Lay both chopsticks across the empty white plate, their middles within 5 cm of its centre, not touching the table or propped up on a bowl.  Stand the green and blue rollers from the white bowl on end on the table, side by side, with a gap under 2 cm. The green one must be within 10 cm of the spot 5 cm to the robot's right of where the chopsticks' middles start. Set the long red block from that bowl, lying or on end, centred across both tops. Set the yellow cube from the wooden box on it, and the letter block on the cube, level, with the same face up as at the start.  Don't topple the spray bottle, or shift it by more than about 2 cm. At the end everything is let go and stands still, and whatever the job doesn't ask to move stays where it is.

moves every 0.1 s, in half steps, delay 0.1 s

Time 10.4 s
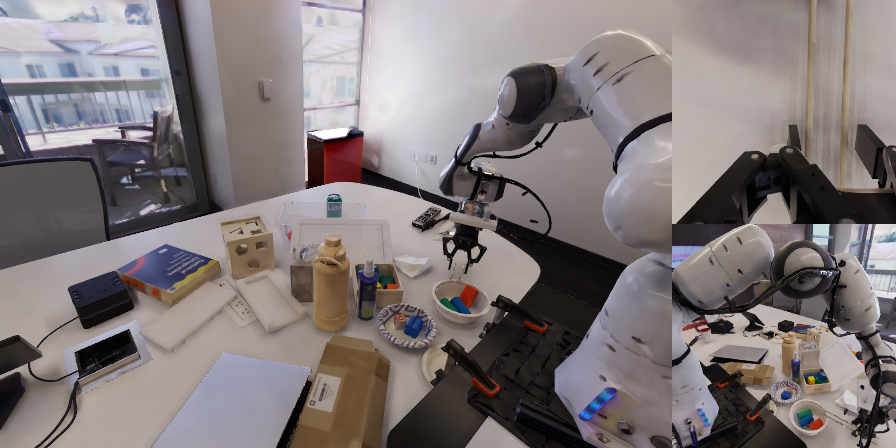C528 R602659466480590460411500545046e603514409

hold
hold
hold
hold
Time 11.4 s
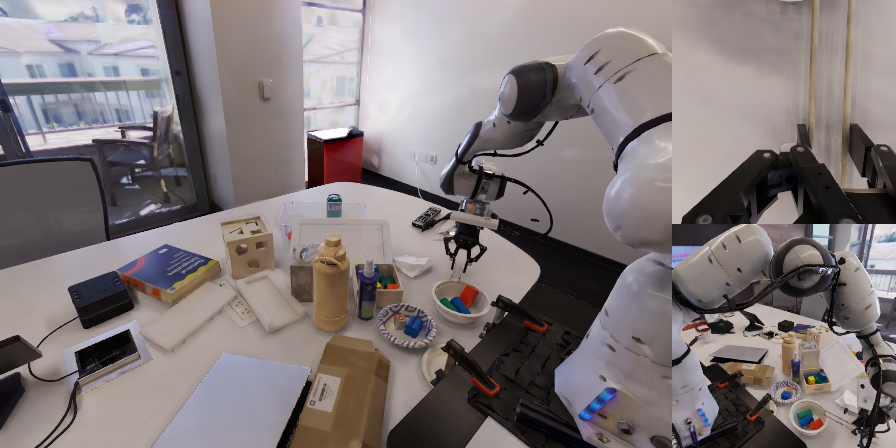C528 R603658466480590460410500545029e603514409

R500502500498500500476
R500502500498500500486
R498502500498500500491
R498502500500500500491
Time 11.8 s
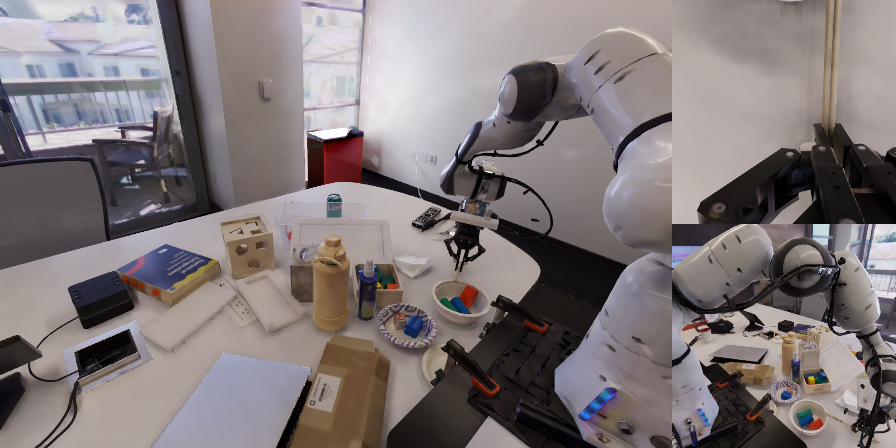C528 R603658466480589460410500545009e603514409

R500502502500500500491
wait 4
R492478494
R485454485500502498491
R470440466500504494491
R457428442500506492491
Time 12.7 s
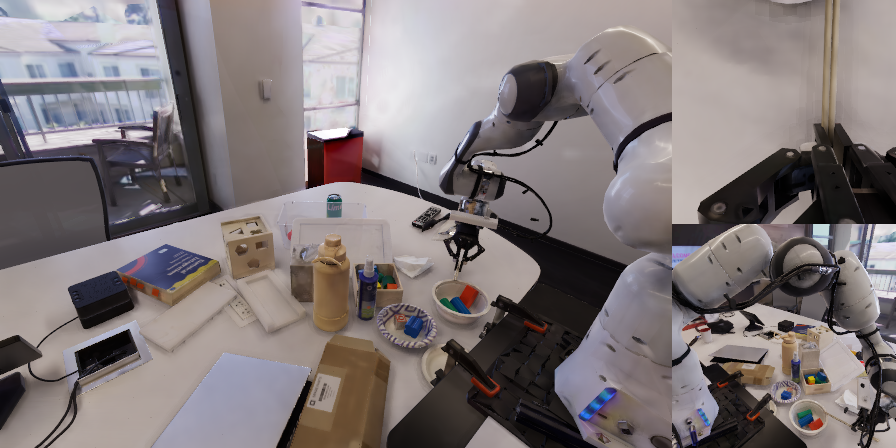C528 R601657466481590460410501544009e602511408

R448422423499510490491
R458434430502510492491
R462440426503510490491
R463444420505510490491
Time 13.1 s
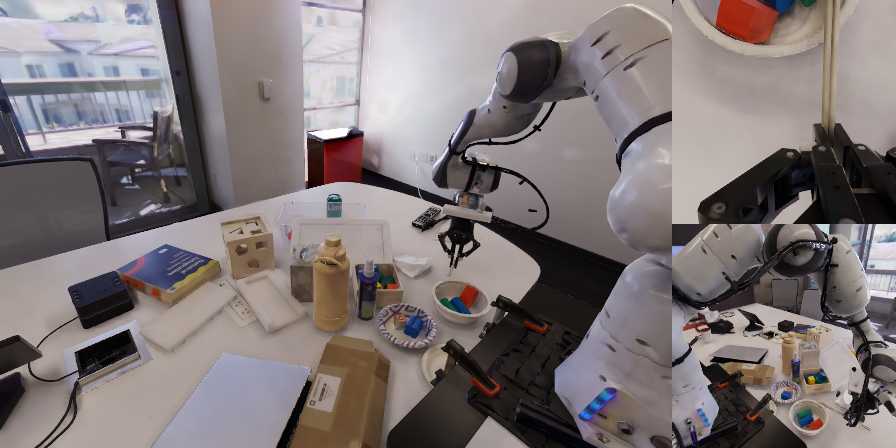C528 R594650460483589458411504545009e597504405

R459444412505512488491
R466452426505510490491
R462448424505510490491
R460448422505510490491
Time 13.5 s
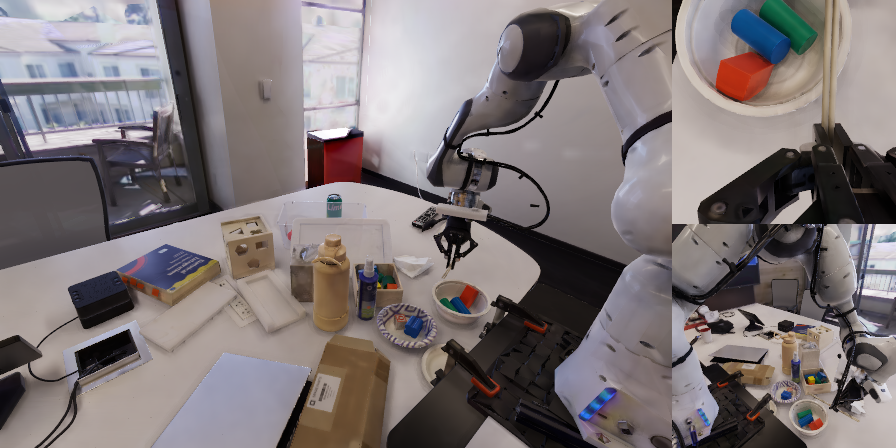C528 R588644450485590458412508548009e593494399

R457446414507512490491
R466452428507510490491
R466452424507510490491
R465450420507510490491
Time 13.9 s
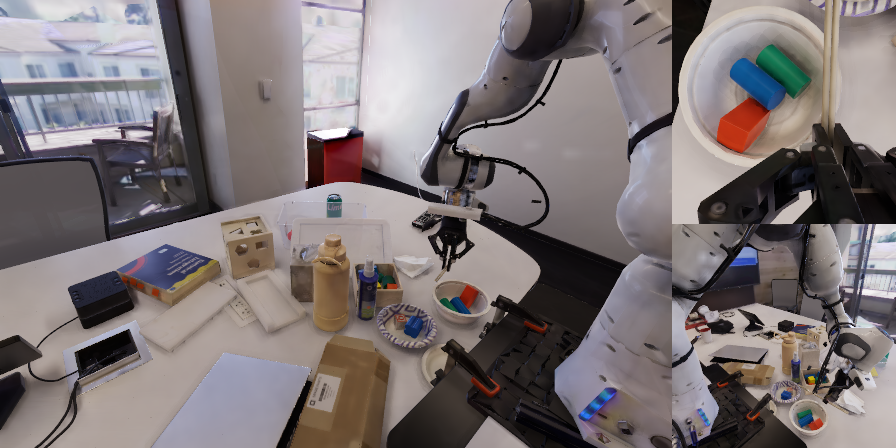C528 R582640442487590459414511550009e590487394

R461448412507512488491
R470454426507510490491
R470454422507510490491
R471454417507510488491
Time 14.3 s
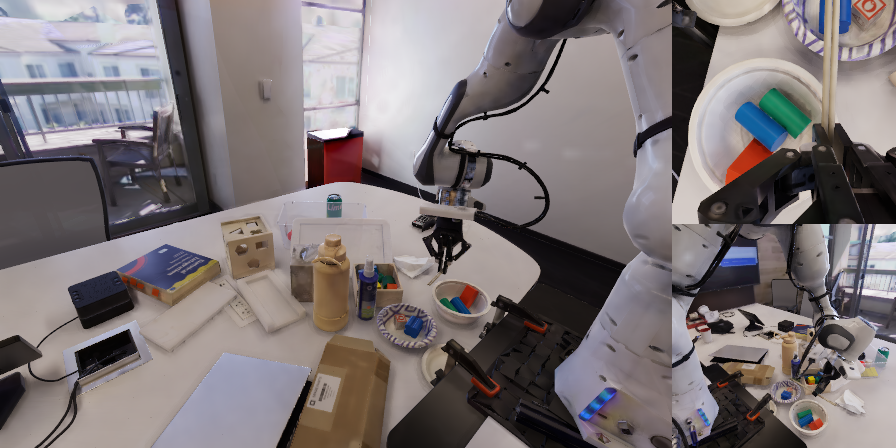C528 R575635431490591459416515553009e586480386

R471454408507512486491
R478460423507510488491
R481460417509510485491
R487462413509512483491
